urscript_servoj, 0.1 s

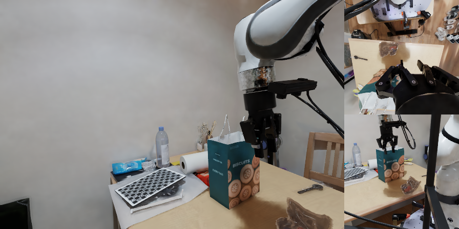R joints -2 -18 4 -139 0 115 10, 405 13 310, -13 -3 -99, 11 99 -5, 53. Camera 192 468 484, 81 -58 -14, -59 -81 -5
servoj([-0.0351, -0.3096, 0.0755, -2.4332, -0.0030, 2.0002, 0.1688])
rq_move(102)

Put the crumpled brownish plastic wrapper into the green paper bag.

servoj([-0.0731, -0.1592, -0.1526, -2.4175, 0.1676, 2.0430, -0.4119])
rq_move(101)
